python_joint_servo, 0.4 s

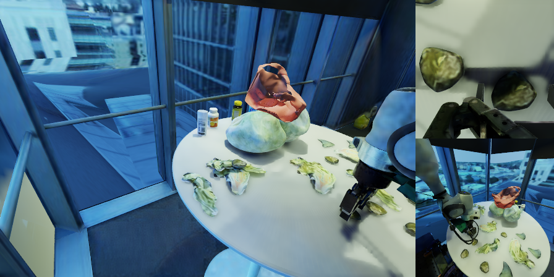R joints 8 19 -7 -149 13 166 -9, 423 -8 14, -1 0 -100, 1 100 0, 76. Camera 312 557 444, 73 -48 -48, -53 -85 5
arm.servo_j([0.145, 0.336, -0.114, -2.609, 0.219, 2.891, -0.154])
arm.gripper.move(0.076)

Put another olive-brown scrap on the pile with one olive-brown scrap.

arm.servo_j([0.138, 0.368, -0.107, -2.585, 0.223, 2.906, -0.163])
arm.gripper.move(0.053)
